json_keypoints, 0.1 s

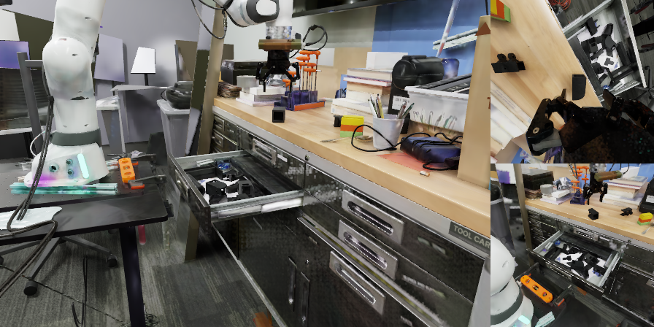R 643 54 104, 0 -1 -100, -89 46 -1, 84. Camera 135 -1100 257, 30 90 -31, 95 -32 0
{"arm": {"points": [643.2, 54.8, 223.8, 689.5, 30.1, 104.1, 597.5, 77.7, 103.6]}}

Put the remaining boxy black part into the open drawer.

{"arm": {"points": [656.7, 63.7, 216.1, 701.9, 40.2, 95.8, 609.8, 87.3, 96.5]}}
